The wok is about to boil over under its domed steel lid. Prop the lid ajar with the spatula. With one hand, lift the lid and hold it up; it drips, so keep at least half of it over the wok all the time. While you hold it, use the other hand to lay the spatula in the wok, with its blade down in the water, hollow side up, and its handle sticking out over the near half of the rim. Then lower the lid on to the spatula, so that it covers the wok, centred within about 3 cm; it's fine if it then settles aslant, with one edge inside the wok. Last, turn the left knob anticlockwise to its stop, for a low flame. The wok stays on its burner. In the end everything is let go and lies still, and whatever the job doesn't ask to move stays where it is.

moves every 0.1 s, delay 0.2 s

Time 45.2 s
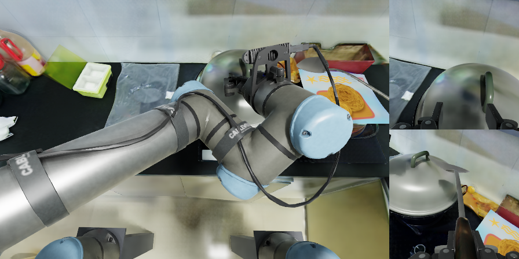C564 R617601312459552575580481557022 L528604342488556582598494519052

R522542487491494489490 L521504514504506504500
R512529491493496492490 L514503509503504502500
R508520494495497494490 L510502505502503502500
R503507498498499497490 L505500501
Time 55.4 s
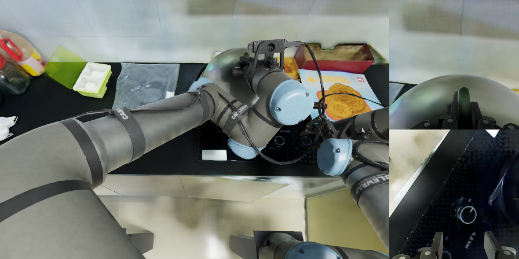C564 R591658315472594521445466577051 L540619369497549587600496506017

R491529517500495497500 L499502501500500500533
R494521511500497498500 L500503501499500500522
R498509505 L500503500499499500509
R499504502
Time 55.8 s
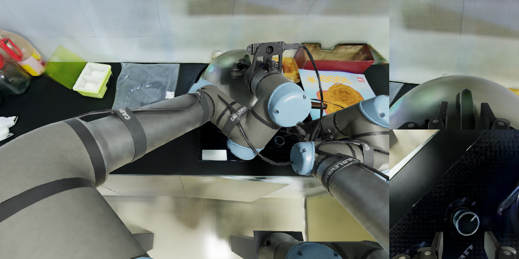C564 R586672322477596518433471568051 L540620369497549587600495506045

hold
hold
hold
hold
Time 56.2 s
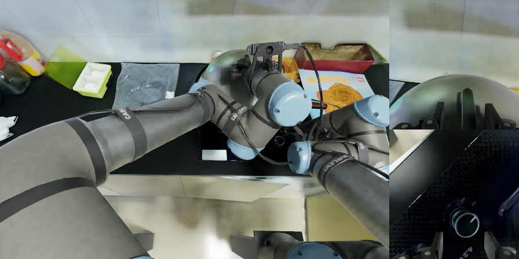C564 R586674323478596518432471568051 L539621369496549587600495507050

hold
R498504502 L500497496
R496507504 L500493492
R491516507499500499500 L500484481500500500511
R488521508498500498500 L501477473500500500511
R489523507495500496500 L499470464500500500519
R493520505494500494500 L498468461500500500509
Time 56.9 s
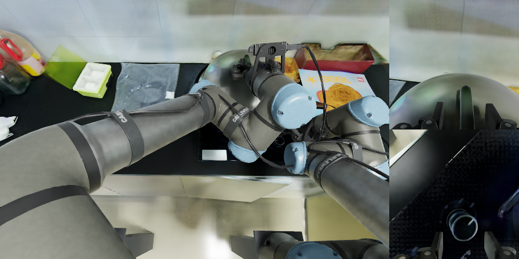C564 R584677324478596518432472568051 L540618365496549587600495507056

R498515502492500492500 L491466455501500500518
R500512500491500490500 L488466452501500500509
R501508500492500492500 L485470455500500500514
R500506500494500493500 L486474461500500500506
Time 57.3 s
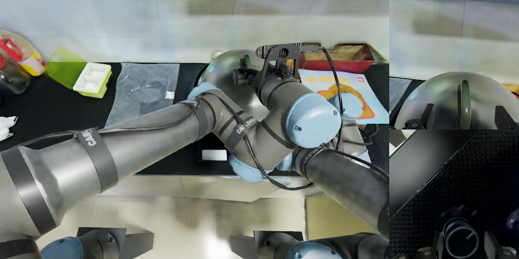C564 R582684326486599510431483570051 L538607350496549587600496507076

R500503500497500497500 L489483474500500500508
L492488482
L496495493
L498498496
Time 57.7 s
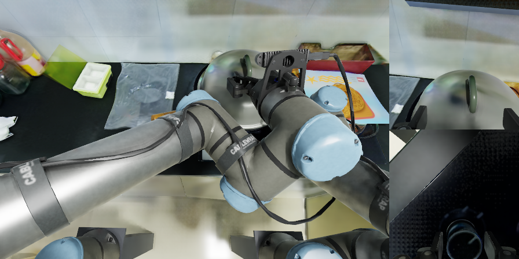C564 R582686326494600503430493571051 L534599338496549587600496506086

hold
hold
R500500500500499500490
R500500500500498500490
R500500500500496500491
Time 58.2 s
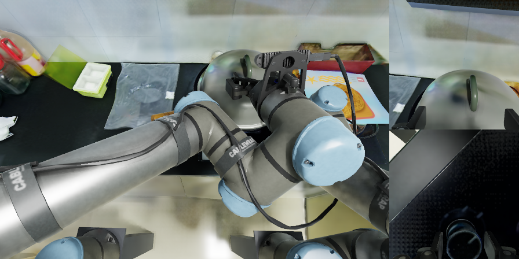C564 R582686326494600503430493571051 L533598337496549587600496506088

R500500500500496500500
R500500500500489499500
R500500500501483499500
R500500500501478499500
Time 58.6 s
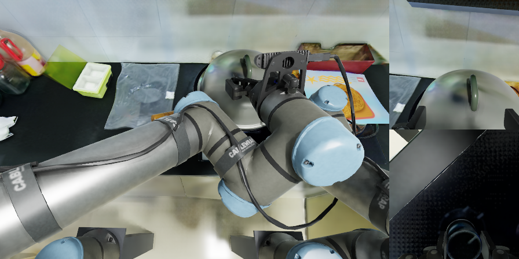C564 R582686326493600503426493567041 L533598336496549587600496507088

R500500500501479499500
R500500499501479499500
R501500499501479499500
R501500500501478499500
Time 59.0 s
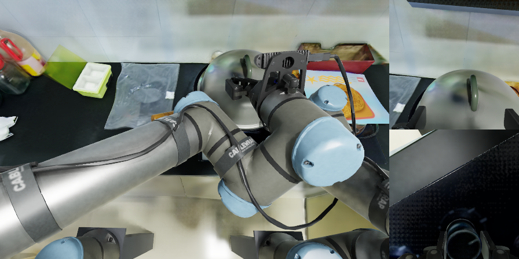C564 R582686326494600502412494547041 L533598336496549587600496507088

R501500500501479499500
R500500500501479499500
R500500499501479499500
R500500499500478499500
